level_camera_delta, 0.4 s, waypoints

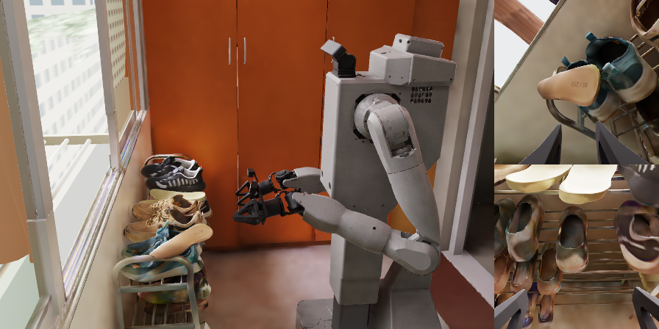R -33 848 1905, -92 38 -8, -9 0 100, 89. L -33 712 1453, -94 12 -30, -11 76 64, 28. Base. Camera 857, 0 34 94, 100 0 0

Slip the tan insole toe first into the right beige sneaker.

R500500500 L452547487450495511500 B500500500
